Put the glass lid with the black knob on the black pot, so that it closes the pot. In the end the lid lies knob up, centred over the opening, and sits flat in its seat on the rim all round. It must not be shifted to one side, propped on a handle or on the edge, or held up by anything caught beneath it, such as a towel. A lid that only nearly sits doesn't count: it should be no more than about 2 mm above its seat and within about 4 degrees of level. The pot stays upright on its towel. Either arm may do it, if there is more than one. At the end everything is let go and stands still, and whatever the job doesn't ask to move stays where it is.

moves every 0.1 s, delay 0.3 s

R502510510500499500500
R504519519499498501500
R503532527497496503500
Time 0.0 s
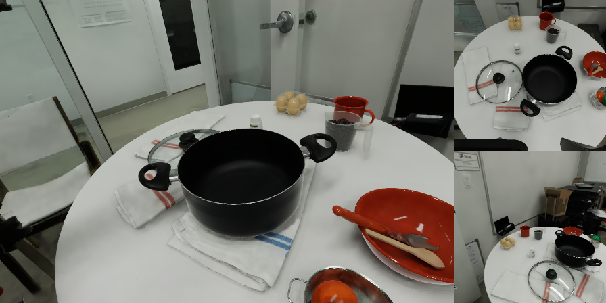C533 R443490321554569547565500424075

R501546529495496506500
R501550526494497506500
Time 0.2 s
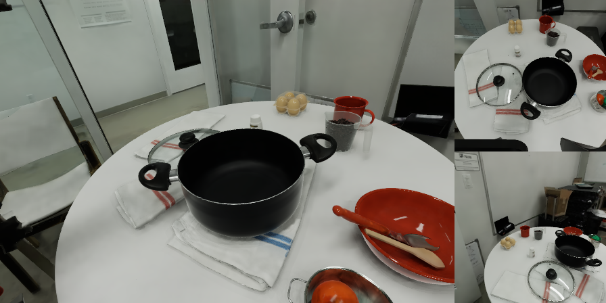C533 R445489323556567549566500425075

R499552524494498506500
R499552524493498506500
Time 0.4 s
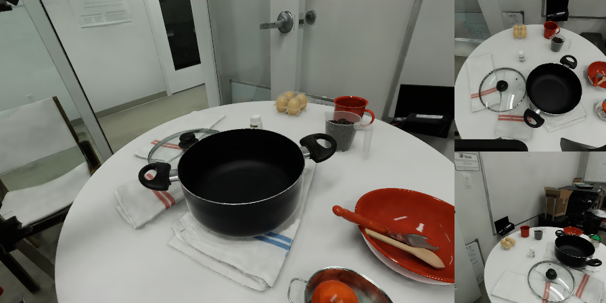C533 R446491328555565552568500427075

R498553525493497506500
R497545515494498506500
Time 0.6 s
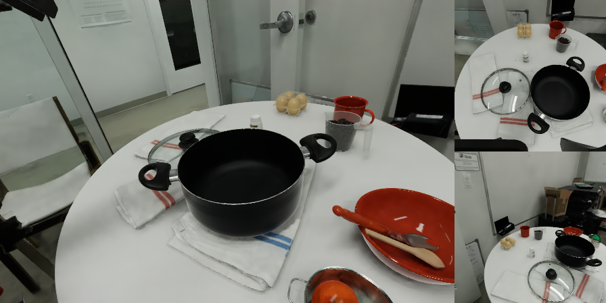C533 R447496334554566553570500429075

R497544515494499506500
R498545518494498505500
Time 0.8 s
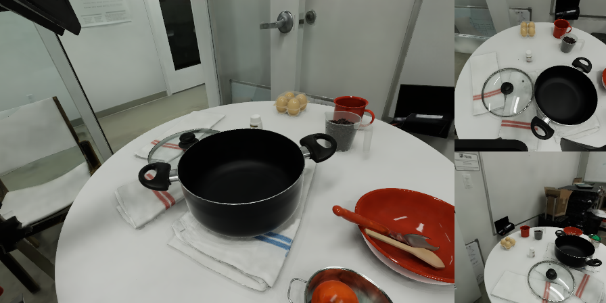C533 R448501339552567553571500430075

R498551525494497505500
R496542517494498505500
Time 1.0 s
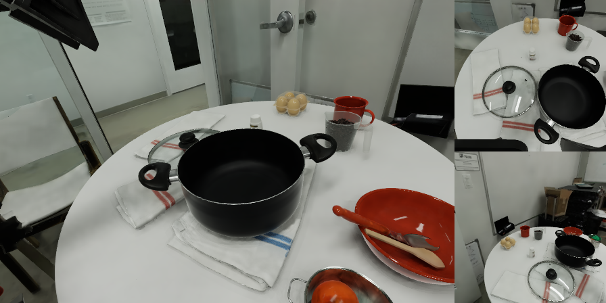C533 R449505342550568553573500431075

R498538518495498504500
R501534523497498503500
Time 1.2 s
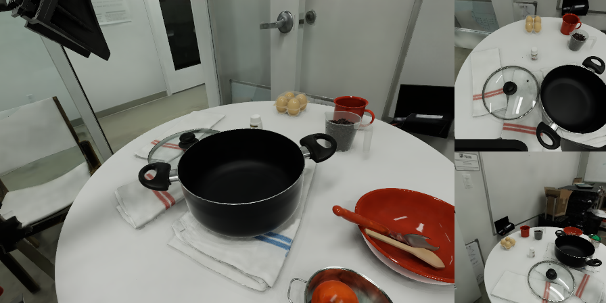C533 R450510346549569554574500432075

R503538529497497503500
R500532521496498503500
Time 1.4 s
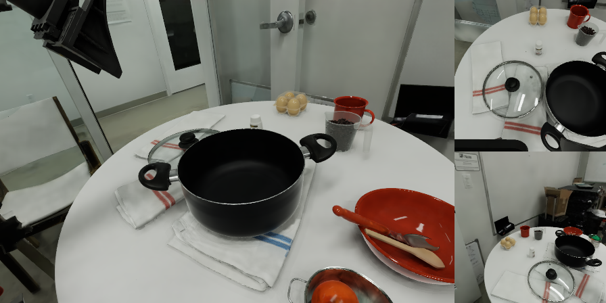C533 R450517349546571553575500434075

R500532522497498503500
R501532526498497502500
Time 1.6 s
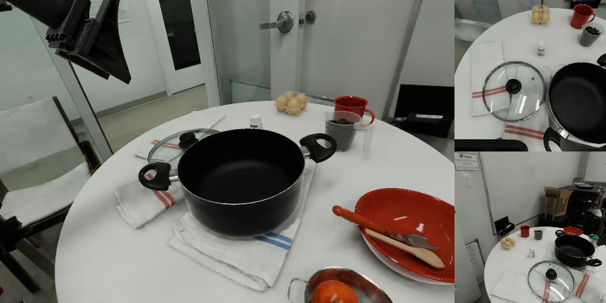C533 R451521354546571553576500435075

R503537531498497502500
R498533521496497503500
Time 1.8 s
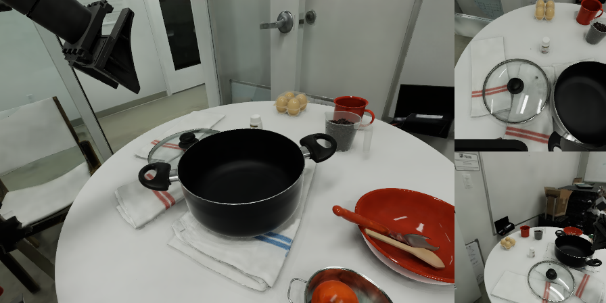C533 R451525357544573553577500436075

R498535520496497503500
R502535524497496502500
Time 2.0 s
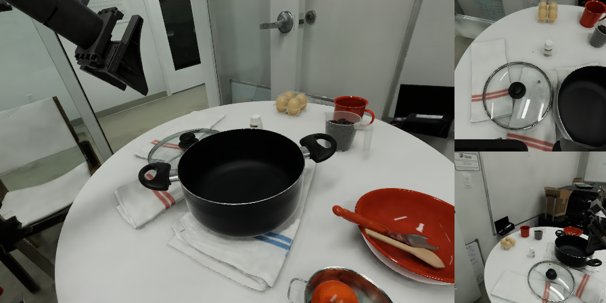C533 R453528362544572554578500437075

R503540529497496502500
R498537519496496503500
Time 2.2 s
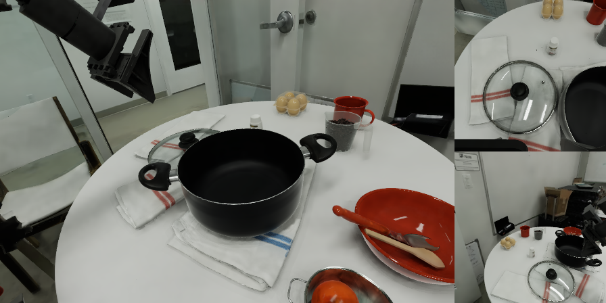C533 R453533365542574553579500438075

R498539517496496503500
R502539521497495502500
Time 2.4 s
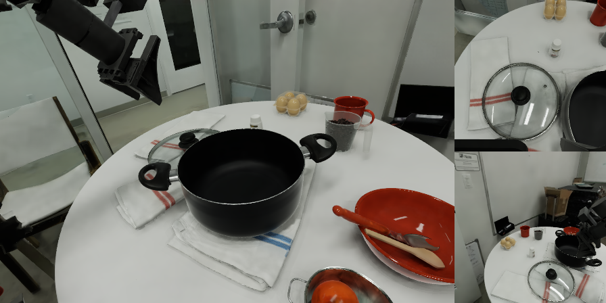C533 R455537369542573554579500439075

R504543525497495502500
R498539517497495503500
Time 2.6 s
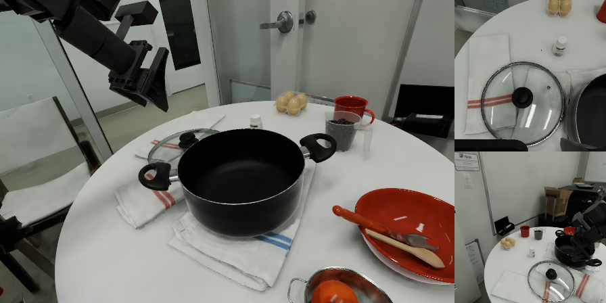C533 R456542372540575553580500440075

R496538514497496503500
R497535514498496502500
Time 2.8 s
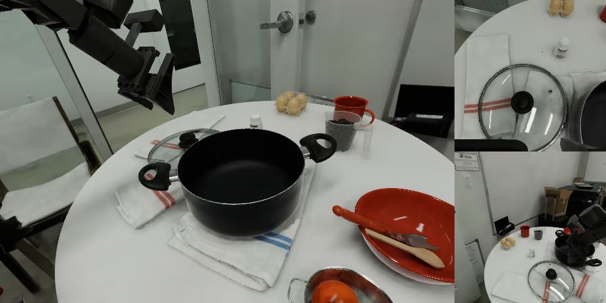C533 R458546376540574553580499440075

R498533515499497502500
R495533511498497503500
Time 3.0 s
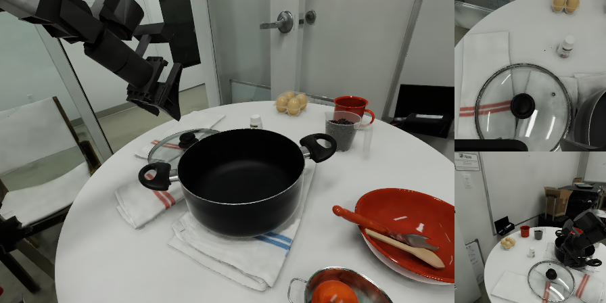C533 R459551378539575553581499441075

R494531509497497503500
R494528508498497503500
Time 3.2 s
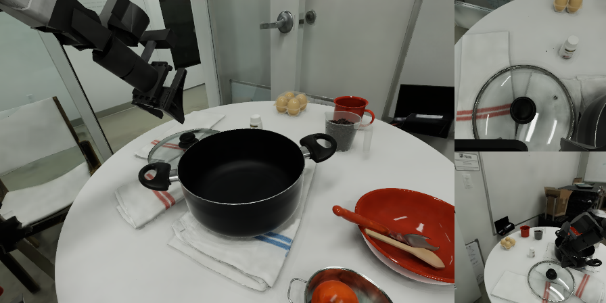C533 R461554381539575554581499442075

R493525506498497502500
R493525505498497502500
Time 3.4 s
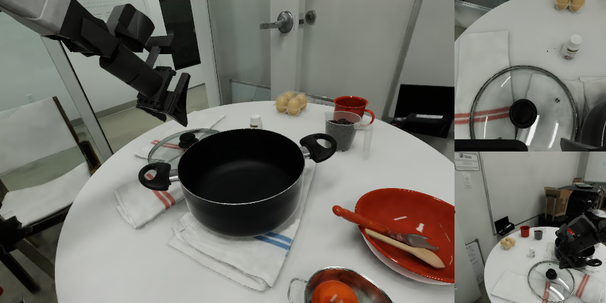C533 R461557382539575554581499442075

R493525505497497502500
R492523503497498503500
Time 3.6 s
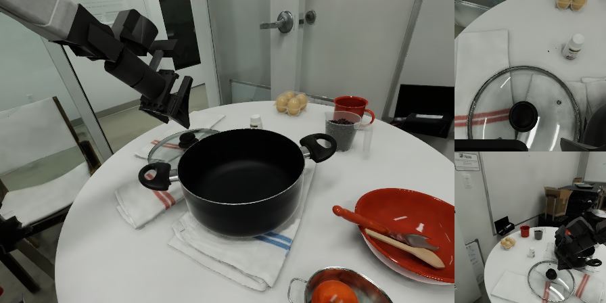C533 R462558384539575554581499442075

R491524503497498503500
R491524502497498503500
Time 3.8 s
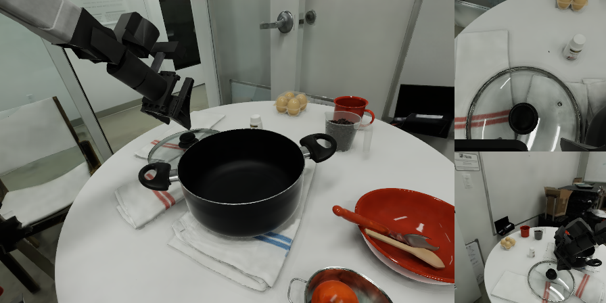C533 R462559384539575554581499442075

R491524501497498503500
R490523500497498503500
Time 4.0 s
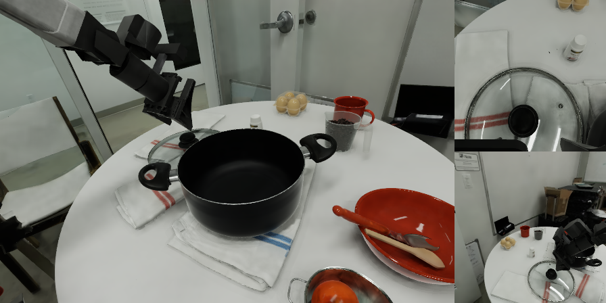C533 R463560385539574554582499442075

R489520500497498503500
R490519500497498503500
